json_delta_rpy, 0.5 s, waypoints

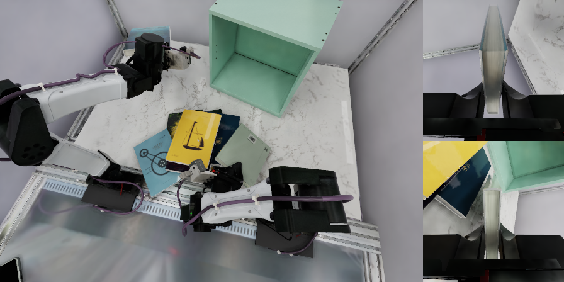R 114 -103 107, 96 2 -28, 26 -42 87, 18. L 413 265 245, 90 29 -32, -31 -10 -95, 25. Camera -93 -68 717, 41 9 -91, 21 -98 0

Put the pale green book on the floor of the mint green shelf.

{"right": {"position": {"x": 3.9, "y": -1.5, "z": 21.8}, "rotation": {"roll": -5.7, "pitch": -4.0, "yaw": 2.8}, "grip": 0.00}, "left": {"position": {"x": 0.1, "y": -0.1, "z": 0.0}, "grip": 0.00}}
